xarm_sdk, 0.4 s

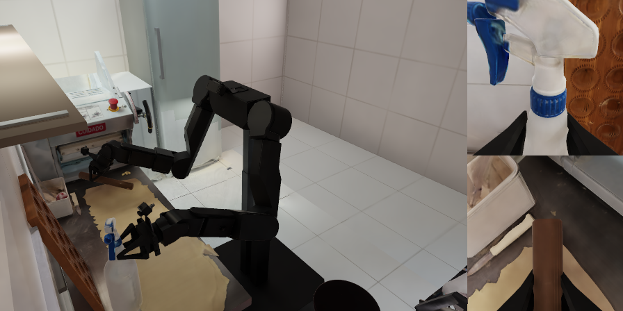R 524 -359 72, 52 -24 -82, -65 -74 -20, 25. L 610 331 240, 100 4 -4, 4 -100 0, 40. Camera 733 1026 867, -50 -72 -48, -82 57 0
right.set_servo_cartesian([524.1, -359.5, 71.6, -166.2, -32.5, -48.9])
right.set_gripper_position(209)
left.set_servo_cartesian([610.2, 331.4, 239.9, -177.1, -87.9, -0.3])
left.set_gripper_position(340)

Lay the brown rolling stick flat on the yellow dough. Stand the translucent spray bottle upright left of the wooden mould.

right.set_servo_cartesian([515.0, -367.4, 45.2, -166.7, -25.0, -50.4])
right.set_gripper_position(114)
left.set_servo_cartesian([640.6, 380.7, 223.1, -173.9, -86.5, 0.5])
left.set_gripper_position(249)
